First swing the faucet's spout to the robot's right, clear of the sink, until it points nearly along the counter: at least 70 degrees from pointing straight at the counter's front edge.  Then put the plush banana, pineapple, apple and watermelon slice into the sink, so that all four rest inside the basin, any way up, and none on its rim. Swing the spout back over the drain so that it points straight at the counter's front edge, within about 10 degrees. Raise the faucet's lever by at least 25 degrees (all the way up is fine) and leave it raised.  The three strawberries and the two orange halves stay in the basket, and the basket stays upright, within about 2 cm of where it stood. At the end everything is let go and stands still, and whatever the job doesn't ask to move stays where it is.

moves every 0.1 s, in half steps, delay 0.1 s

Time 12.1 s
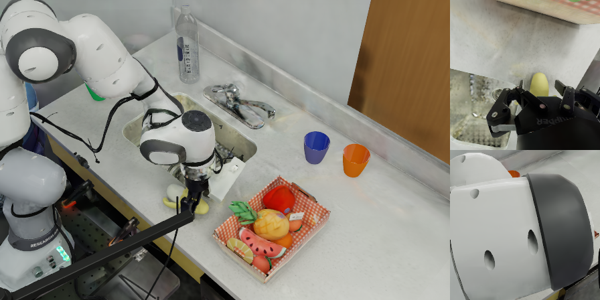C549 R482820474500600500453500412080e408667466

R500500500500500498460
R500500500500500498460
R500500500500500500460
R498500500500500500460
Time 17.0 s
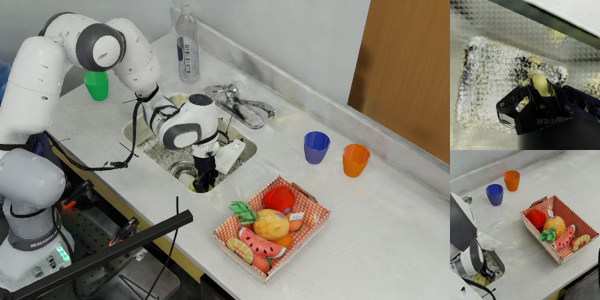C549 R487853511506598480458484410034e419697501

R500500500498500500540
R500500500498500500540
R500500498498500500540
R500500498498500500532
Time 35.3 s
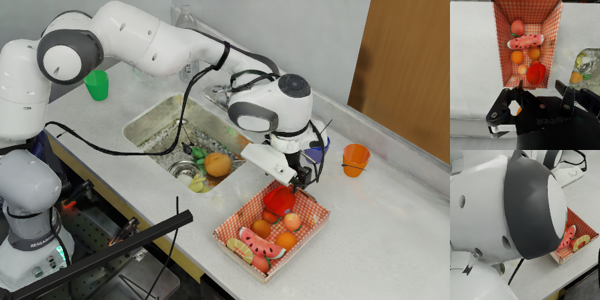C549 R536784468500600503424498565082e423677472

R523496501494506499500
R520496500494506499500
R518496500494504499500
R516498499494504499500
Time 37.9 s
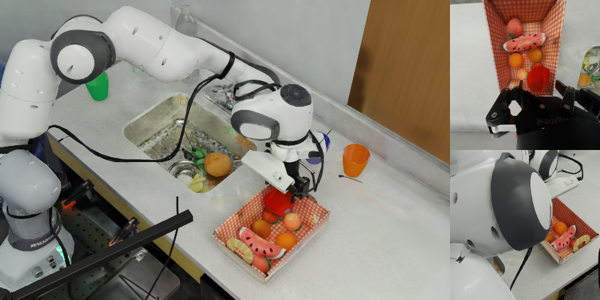C549 R536795468497600498428499569082e427682477

R525576491503498493500
R525564492505498493500
R523546495505496493500
R522532497505496493500
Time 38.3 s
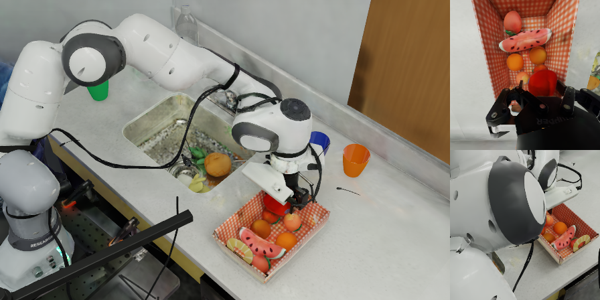C549 R536804467497600498428499570082e430686478

R522524499503496493500
R520520500503496493500
R520520500503496493500
R520520500503496493500
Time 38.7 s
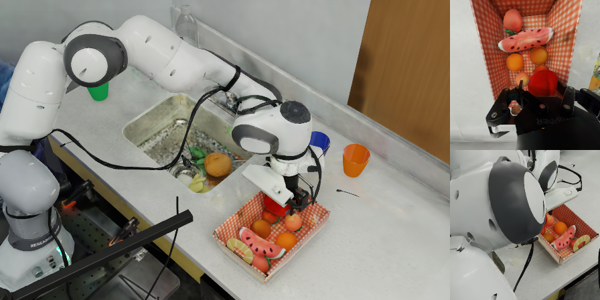C549 R536805467497600499428499569082e431687479

R516518499
R512514497
R508508498
R506502501
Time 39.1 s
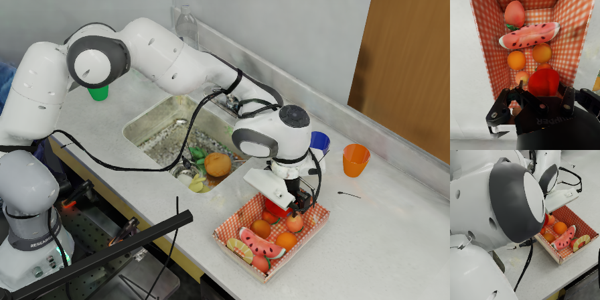C549 R538808466500600499427500568082e432688479

R504498501
R500496502
hold
hold
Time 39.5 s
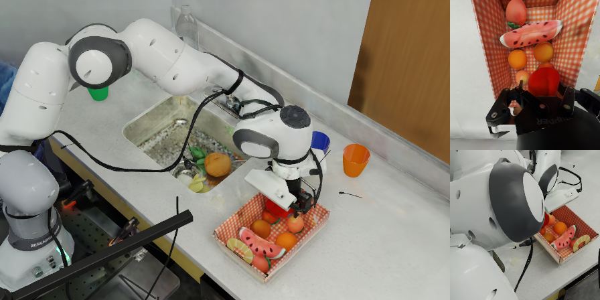C549 R539808466500600499427501568082e433688479

hold
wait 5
R493498504500502502460
R488498509500502502460
R488498509500502502460
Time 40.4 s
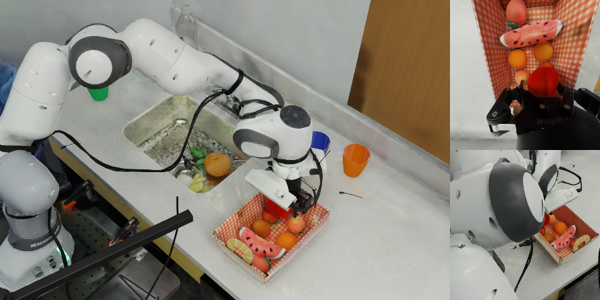C549 R539808466500600499427501568073e433688479

R488498509500502502460
R488498509500502502460
R490498508500502502460
R489498506500502502460
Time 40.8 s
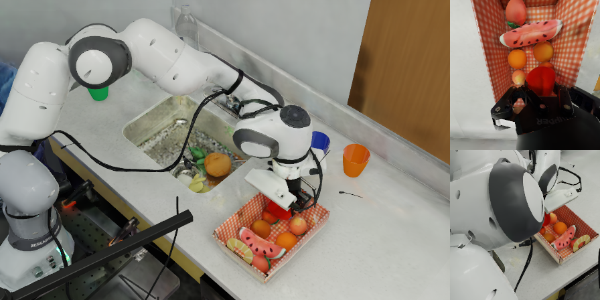C549 R539808467500600499427501568060e433688479

R491496504
R490496502
R494496499
R496496499
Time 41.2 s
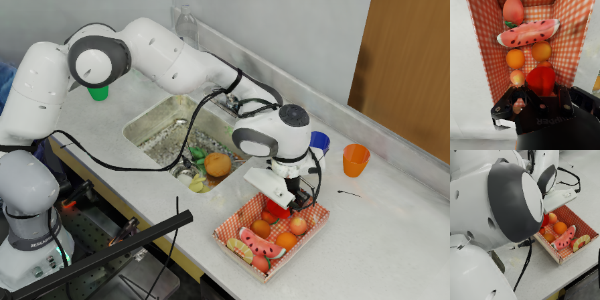C549 R538808468500600500427500568060e432688479

R497496497
R497498497
R499498496
R501500496
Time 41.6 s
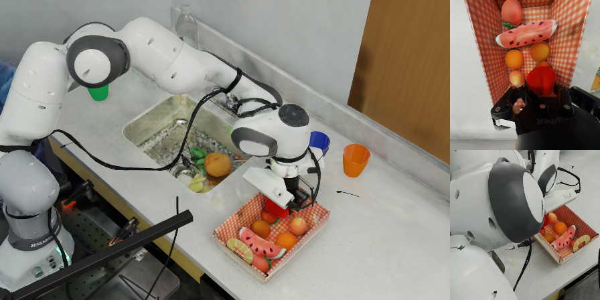C549 R538808468500600500428500569060e432687479

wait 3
R499486496
R496472493
R491444488
R484420483
R474384473504502499490
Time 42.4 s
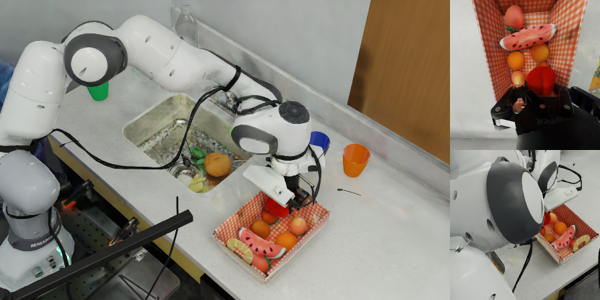C549 R537804466499600499427500569060e430686478

R463356463506504501490
R443350492508508500490
R425352523510512500490
R408400586510512498490
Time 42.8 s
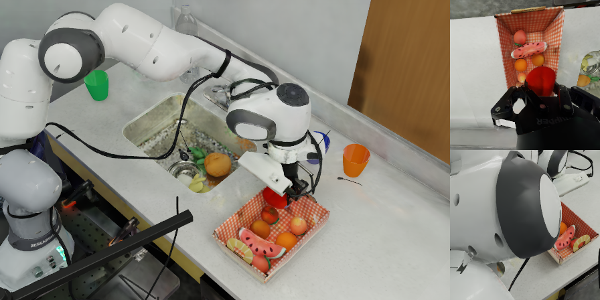C549 R533784461499600499429500571060e422677472

R399444635507512496490
R394482662505510495490
R398500670502510491490
R403504663504510489490
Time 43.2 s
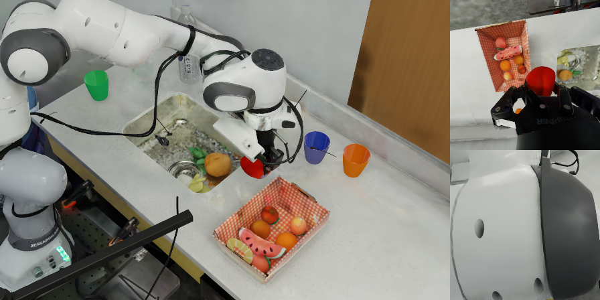C549 R518775479498600500434498575060e408667463

R403502656504512489490
R402500652506512490490
R402500652508514492490
R402500652508514492490
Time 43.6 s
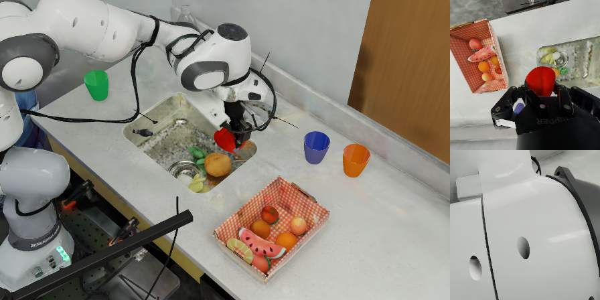C549 R501777502499600498439501579060e401664457

R404500650507514492490
R404502650505514493490
R404504650505514493490
R406506650503514493490
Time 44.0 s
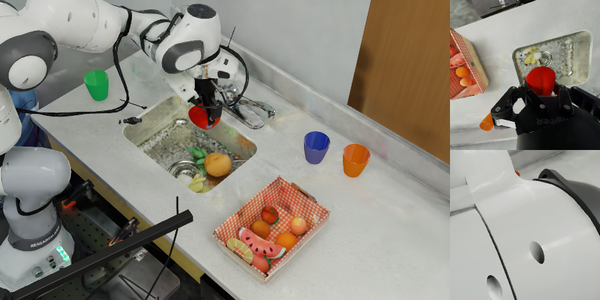C549 R483779524499600499444500583060e399663457

R408508649503514493490
R415524652503516495490
R419540655503516495490
R443582642501518496490
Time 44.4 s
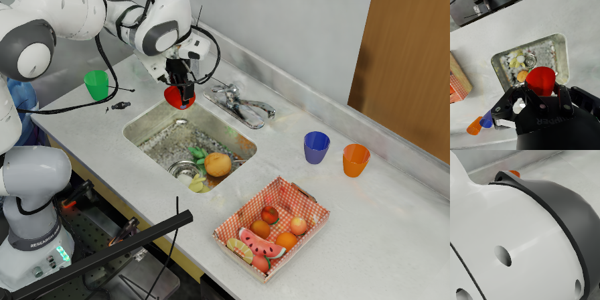C549 R465780545499600500449500586060e395664462

R464620625501518496490
R499660590499518496490e475576677
R526686564499516494490e486594679
R548698553498510492490
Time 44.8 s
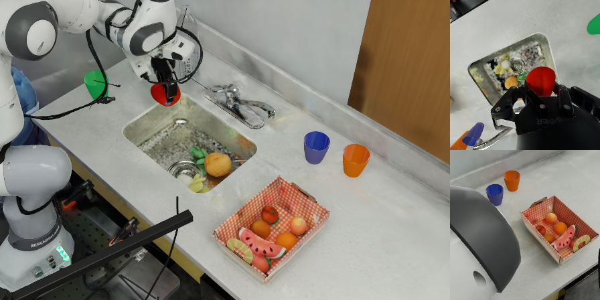C549 R454792558497600500456498590060e392667476

R558700551500502492490
R559694553501498494490
R559690553
R554666550
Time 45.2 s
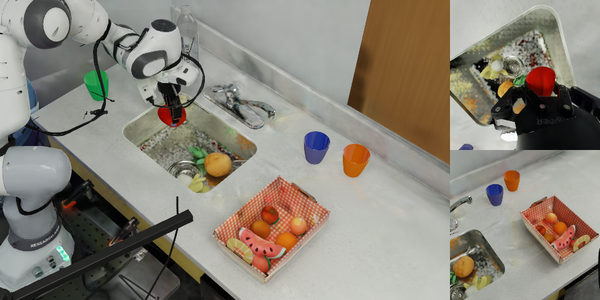C549 R457823563499600498461501592060e393683499

R550646549
R540620540506498499490
R530602536506498499490
R523580530506498499490
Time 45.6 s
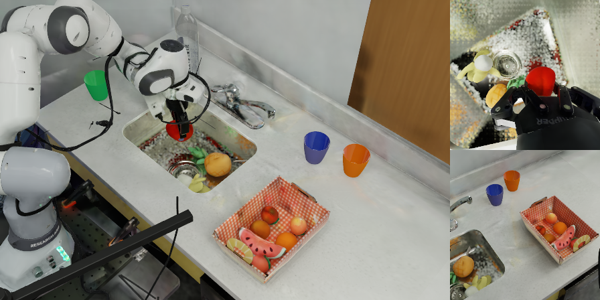C549 R461842566500600497461503592060e397696510

R520566526508498498490
R517548523508498500490
R516534519508498500490
R516524517506498501490
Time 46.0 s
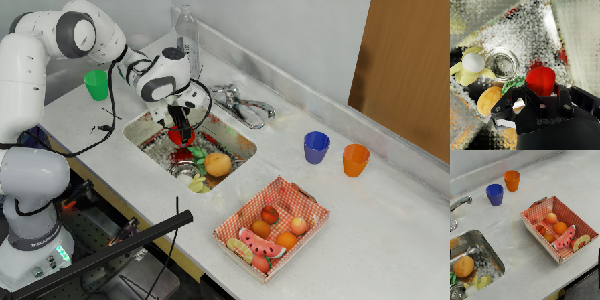C549 R462849567500600497461503592060e399702513

R514520515506496501490
R512520516506496501490
R511522514506498501490
R512520510
